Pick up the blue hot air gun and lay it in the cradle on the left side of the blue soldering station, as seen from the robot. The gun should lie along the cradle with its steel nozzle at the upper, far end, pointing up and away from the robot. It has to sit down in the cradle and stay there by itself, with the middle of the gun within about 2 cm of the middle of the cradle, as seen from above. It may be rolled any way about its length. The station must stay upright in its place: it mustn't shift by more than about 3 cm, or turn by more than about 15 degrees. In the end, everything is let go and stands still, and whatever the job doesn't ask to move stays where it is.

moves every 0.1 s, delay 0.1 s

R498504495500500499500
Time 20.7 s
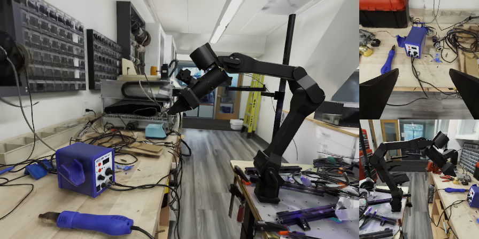C511 R492526394421561506508501600087

R496509490500500498500
R492520477500501495500
R489527468499502494500
R487532461499502493500
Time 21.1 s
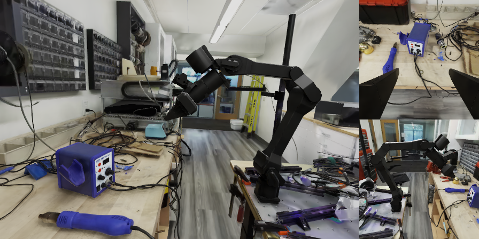C511 R489533386425566506508501600086

R486534460499502492500
R485535459500501492500
R485535460500501492500
R485535460499502492500
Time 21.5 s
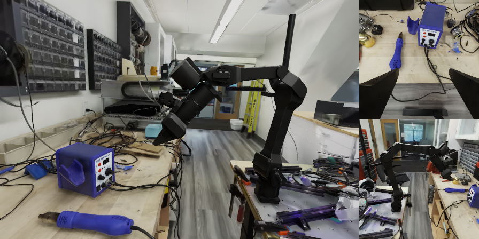C511 R484545372432573506510500600086

R485536460499502492500
R484536461499502493500
R483537463500501493500
R483538466500501494500
